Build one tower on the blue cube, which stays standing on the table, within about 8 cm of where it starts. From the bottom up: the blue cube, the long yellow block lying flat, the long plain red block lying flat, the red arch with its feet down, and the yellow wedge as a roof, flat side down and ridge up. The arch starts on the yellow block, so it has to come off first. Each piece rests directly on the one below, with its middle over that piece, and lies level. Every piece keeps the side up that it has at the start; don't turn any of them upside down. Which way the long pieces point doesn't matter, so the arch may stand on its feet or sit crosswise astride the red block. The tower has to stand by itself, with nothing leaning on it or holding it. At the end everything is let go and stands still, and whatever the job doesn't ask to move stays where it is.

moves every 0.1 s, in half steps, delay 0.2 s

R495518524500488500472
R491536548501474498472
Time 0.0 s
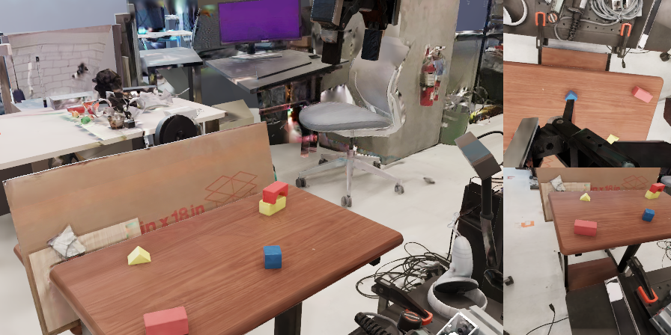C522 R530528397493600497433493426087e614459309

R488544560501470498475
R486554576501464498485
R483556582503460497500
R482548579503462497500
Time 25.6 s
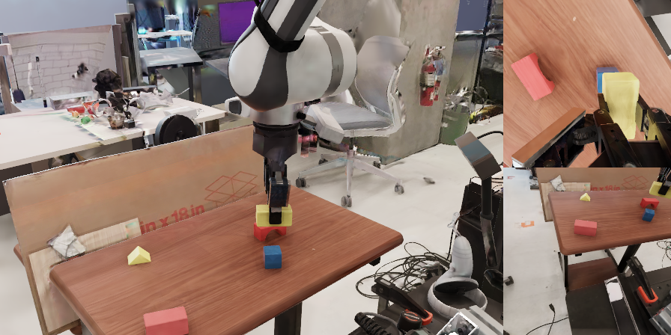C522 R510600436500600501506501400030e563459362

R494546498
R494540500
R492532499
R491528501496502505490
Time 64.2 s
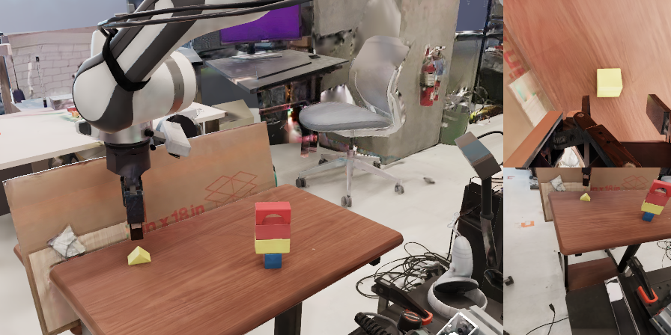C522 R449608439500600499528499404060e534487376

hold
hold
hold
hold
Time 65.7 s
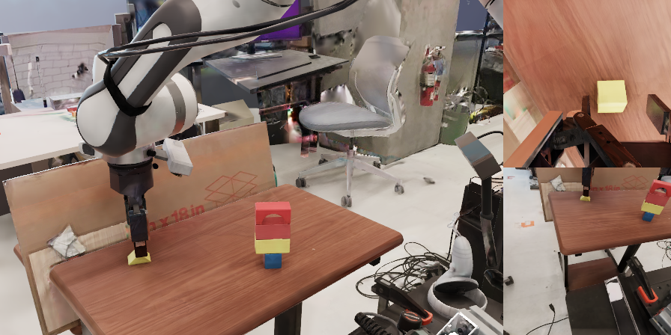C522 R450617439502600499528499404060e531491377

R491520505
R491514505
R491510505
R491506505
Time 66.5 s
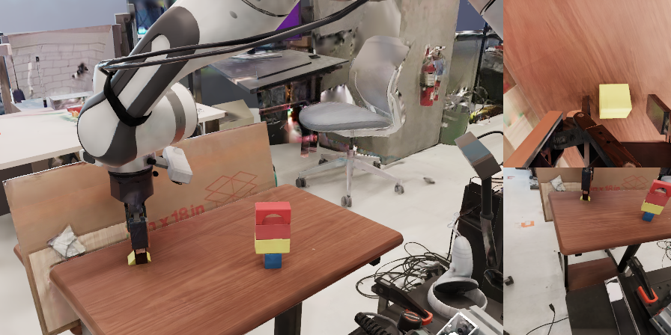C522 R450620439501600500528499404060e531493378

R497504501
hold
hold
hold
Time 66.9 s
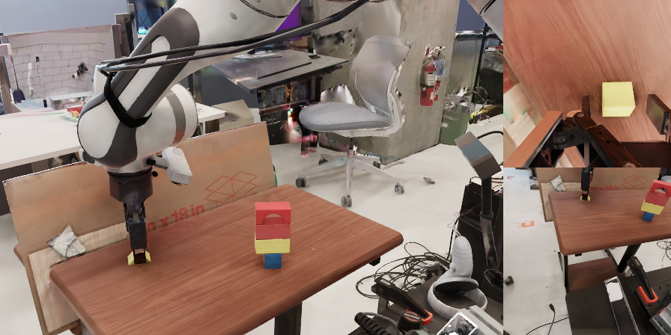C522 R449620440500600500528500404060e530493378

hold
hold
R501498498500500500460
R500498500500500500460
R500498500500500500460
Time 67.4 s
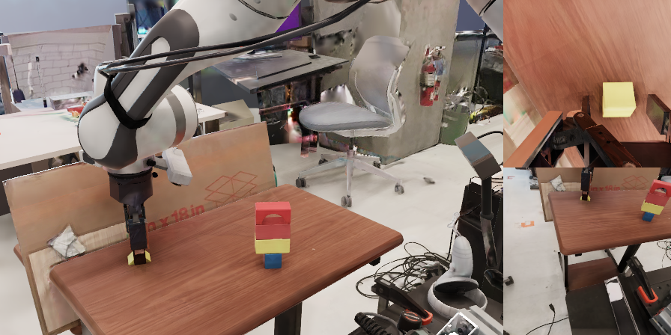C522 R449621440500600500528500404057e530493378

R500498500500500500460
R502498501500500500463
R502498501500500500470
R502498501500500500470
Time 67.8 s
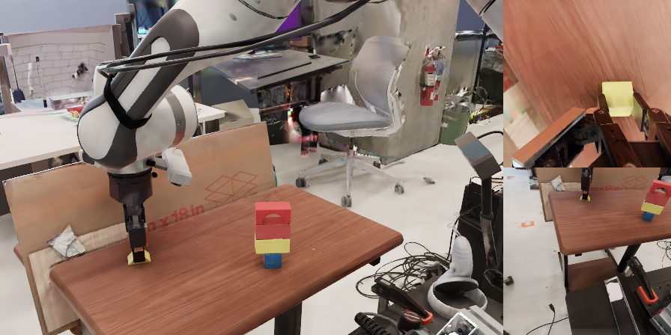C522 R449621440500600500528500404030e530493378

R502498501500500500470
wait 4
R501472498
R501446498
R535416495498504499490
R571394490498508499490
R616392481495512496490
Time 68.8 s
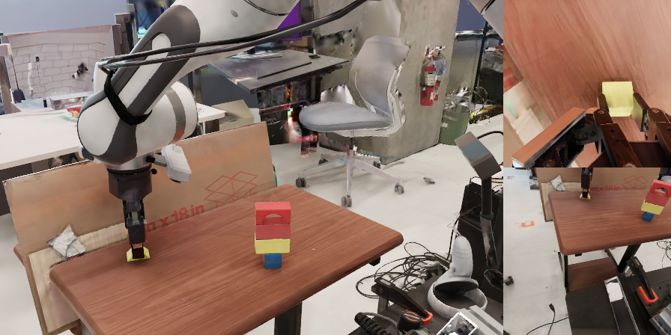C522 R448616441499600502528502404030e533490377

R648396472495514496490
R624426467496512494490
R615440463495510496490
R604452463495510496490
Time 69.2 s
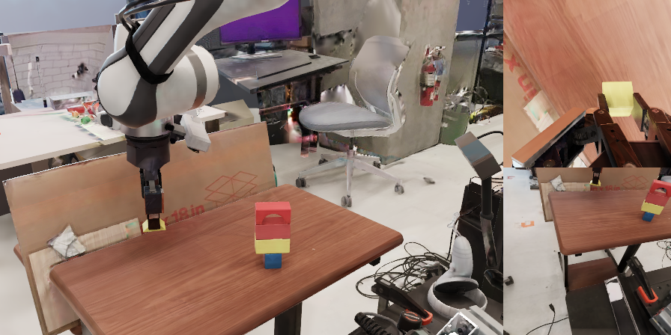C522 R461602443499600502523502403030e540479375

R604454467497510497490
R584464474496508498490
R585460477498508499490
R589460478498508499490
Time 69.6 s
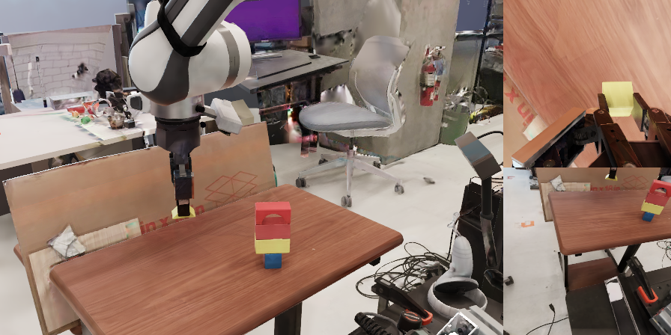C522 R473596440500600501519500402030e549470370

R598456478497510501490
R580462479499508502490
R585462479499508502490
R587462478499508502490
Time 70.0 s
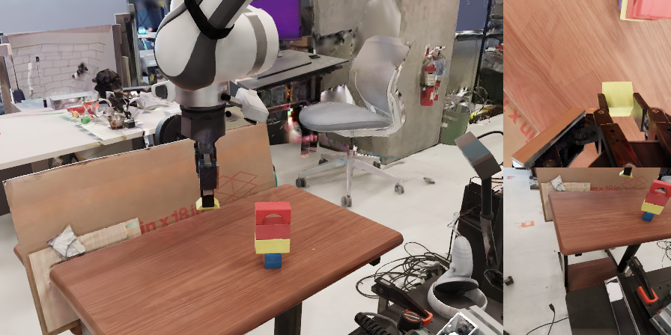C522 R484591439501600500514500401030e556464367

R591462479499508502490
R579468483499506502490
R572474482
R563482483499502502490
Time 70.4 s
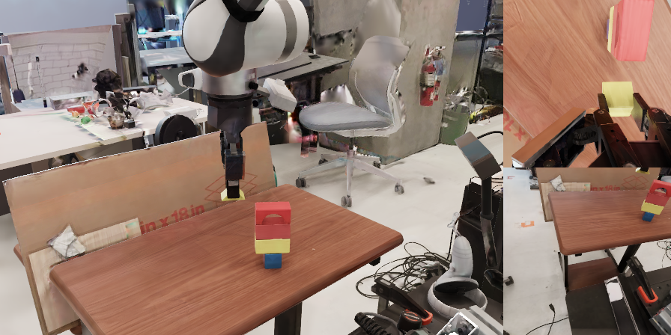C522 R495587438501600500509500400030e562460363

R556490484
R550492488501502503490
R543494490
R536494491
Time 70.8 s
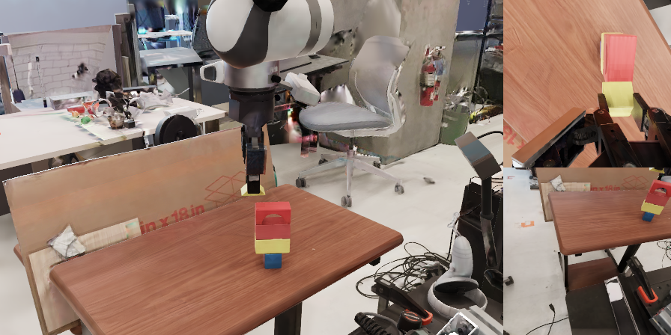C522 R503585437501600500507499400030e567457359

R534494492
R531492493499500502490
R531492493
R528492494
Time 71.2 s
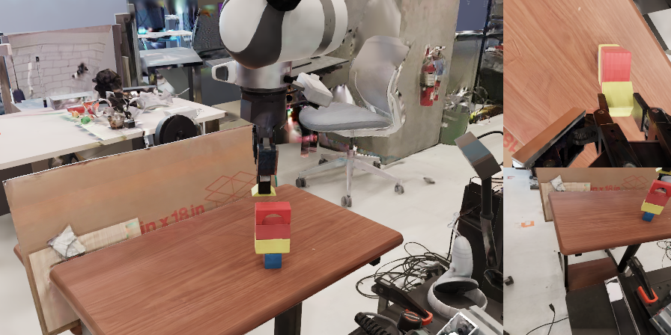C522 R506585436501600500506500400030e569456358

R522494494
R518494494
R513494495
R510494496
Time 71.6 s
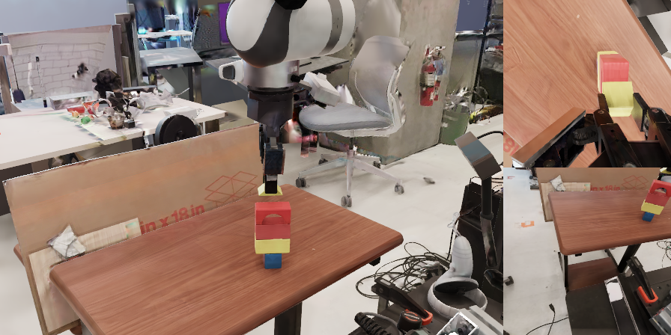C522 R509585436501600500505500400030e571455357

R510494496
R510496496
R509496495
R504496495
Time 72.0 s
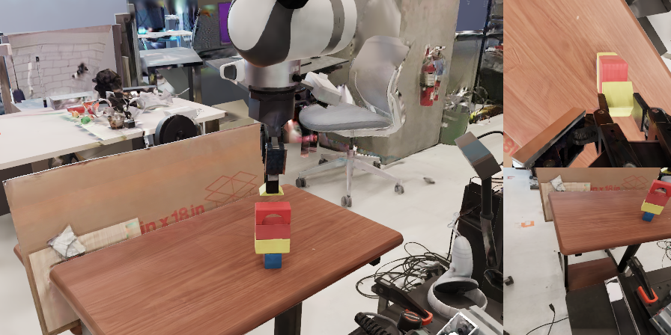C522 R509585436501600500506500400030e571455357

R499498497
R496500498
R494502498
R494502498
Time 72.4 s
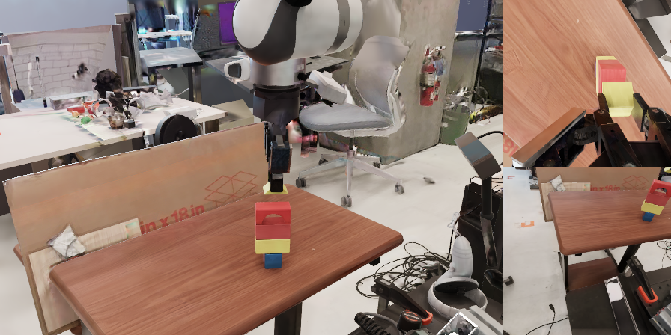C522 R511584436500600500507500400030e572455356

R496502498
R496502500
hold
hold
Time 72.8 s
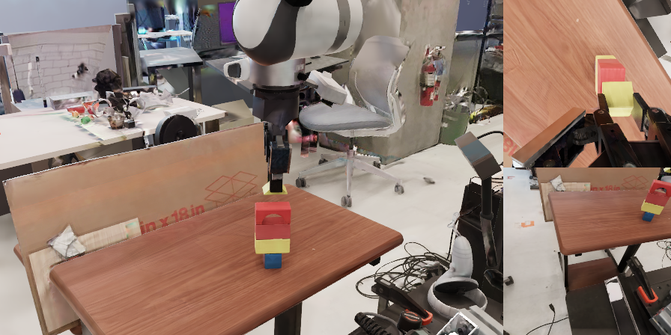C522 R510584436500600500507500400030e572455356

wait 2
R497512501
R497520501
R497528501
R497530501
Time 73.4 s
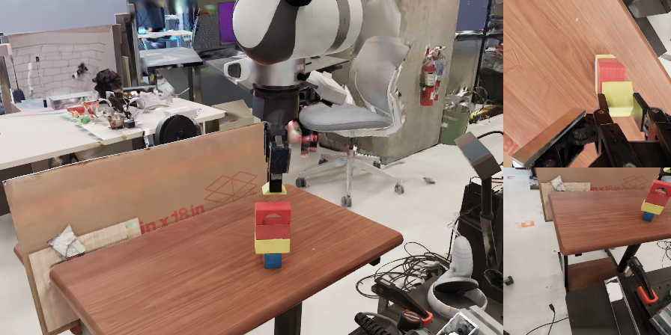C522 R510584436500600500506500400030e572455356

R497530503
R497528503
R497524503
R497522501
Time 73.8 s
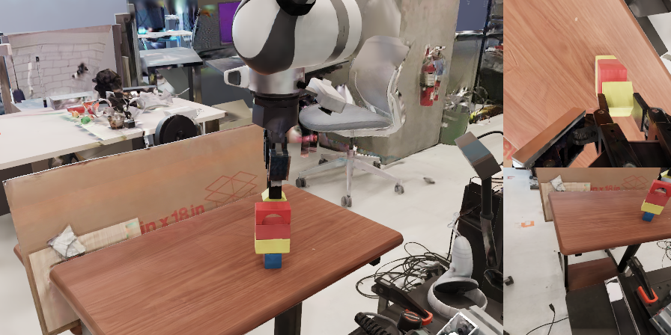C522 R510588436500600500506500400030e571456357

R497518501
R497514501
R497510501
R497508501
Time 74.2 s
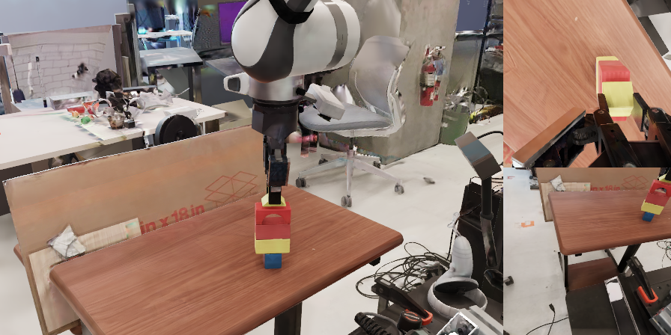C522 R510590436500600500506500400030e569456359

R497506501
R497506501
R499504502
R499502502
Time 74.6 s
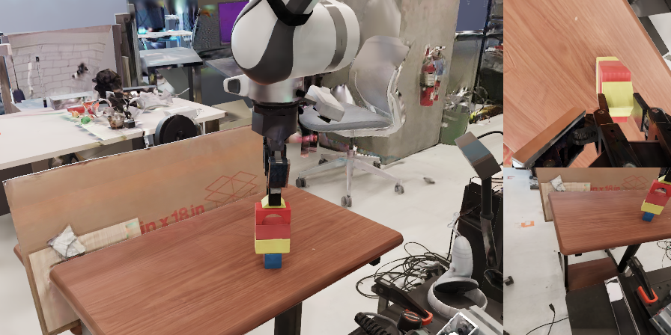C522 R510591436500600500506500400030e569456359

hold
hold
hold
R499500502500500500530
R499500502500500500530
